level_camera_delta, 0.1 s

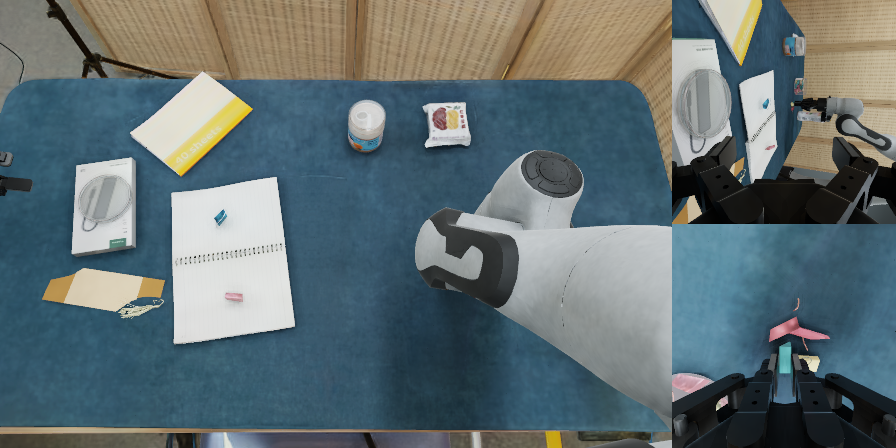R 241 792 249, 0 100 0, -97 0 -25, 11. L -525 667 357, 97 26 0, 26 -97 0, 85. Camera 824, -1 93 37, 100 1 0

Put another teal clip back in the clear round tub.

R507463501500497499489 L500500500500500500499
